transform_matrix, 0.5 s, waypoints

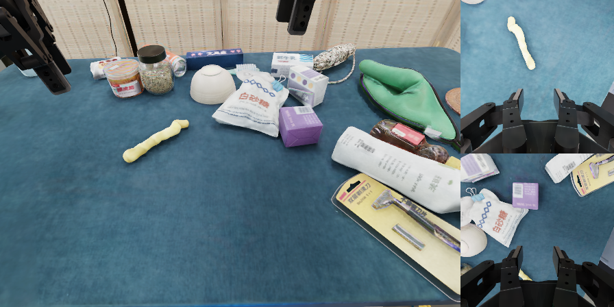R 443 -76 243, -3 11 -99, -98 -19 1, 40. L 383 219 201, 5 -8 -100, -91 -41 -2, 40. Camera 100 -8 344, 70 3 -72, 2 -100 -3
right matrix: 0.188 -0.982 -0.031 0.443 -0.975 -0.191 0.115 -0.076 -0.118 0.008 -0.993 0.243; gripper: 0.040
left matrix: 0.408 -0.911 0.053 0.383 -0.908 -0.411 -0.079 0.219 0.094 -0.016 -0.995 0.201; gripper: 0.040

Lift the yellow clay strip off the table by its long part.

right matrix: 0.348 -0.933 -0.094 0.525 -0.906 -0.361 0.223 0.081 -0.242 0.008 -0.970 0.139
left matrix: 0.712 -0.692 0.119 0.426 -0.683 -0.722 -0.116 0.190 0.166 0.002 -0.986 0.086
